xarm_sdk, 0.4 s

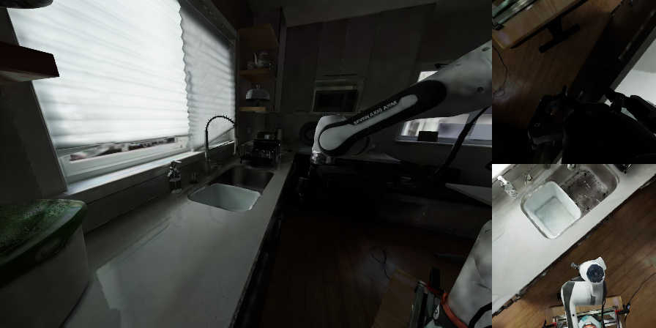R 424 -17 99, 1 8 -100, 48 87 7, 84. Camera 138 549 433, 76 -58 -29, -60 -80 3
arm.set_servo_cartesian([424.4, -17.4, 99.0, 175.8, -1.6, 151.3])
arm.set_gripper_position(850)

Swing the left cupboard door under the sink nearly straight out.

arm.set_servo_cartesian([468.6, -48.8, 39.3, 168.2, 0.0, 143.9])
